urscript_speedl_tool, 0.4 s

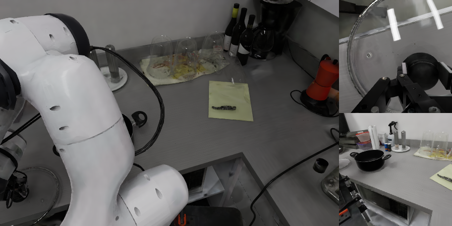R -527 814 381, 2 100 -2, -100 2 -6, 47. Camera 874, 0 73 69, 100 0 0

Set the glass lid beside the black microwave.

speedl(in_tool([0.000, 0.000, 0.009, 0.00, 0.00, 0.00]), a=5)
rq_move(235)
